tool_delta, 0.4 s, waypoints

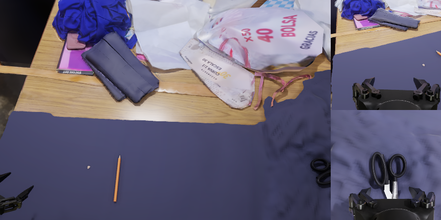R 551 914 257, -14 99 -3, -25 0 97, 88. L -438 895 205, 38 60 70, 89 -2 -45, 89. Camera 1003, 0 90 44, 100 0 0

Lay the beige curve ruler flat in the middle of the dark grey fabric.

R544558447476494502501
